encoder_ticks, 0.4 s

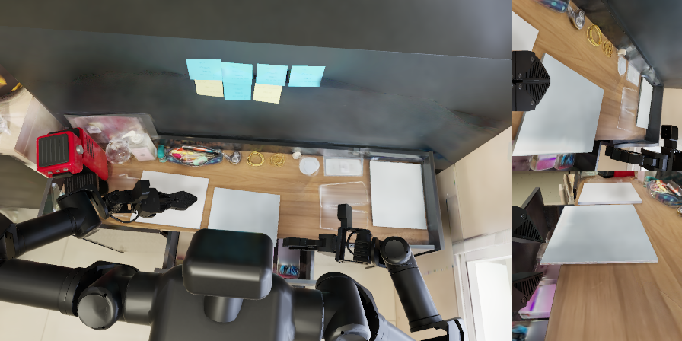R joints 38 -52 -17 -121 -115 65 -9, 196 -165 46, 5 80 -60, -4 -60 -80, 37. L joints 62 94 16 -116 47 -18 -23, 308 166 90, 27 -82 -50, -95 -31 0, 0. Camera 19 -48 1214, 34 1 -94, 8 -100 2
2483,1460,1854,675,736,2790,1945,37,2754,3112,2226,723,2586,1844,1787,0

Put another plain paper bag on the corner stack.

2478,1465,1861,681,749,2790,1955,38,2754,3112,2226,723,2586,1844,1787,0
